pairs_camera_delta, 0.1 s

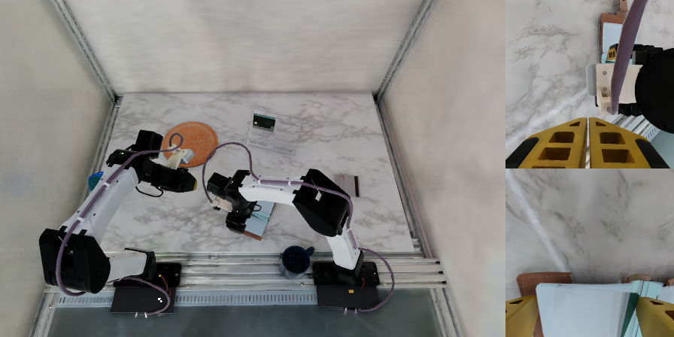R -34 170 989, 1 51 86, 36 -80 47, 65. L -178 54 883, 62 29 73, 76 2 -65, 0. Camera 954, 1 -51 -86

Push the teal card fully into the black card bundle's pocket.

R: rotation rx=+0.0 ry=+0.0 rz=+0.0 grip=-2 | L: rotation rx=+0.0 ry=-0.1 rz=-0.1
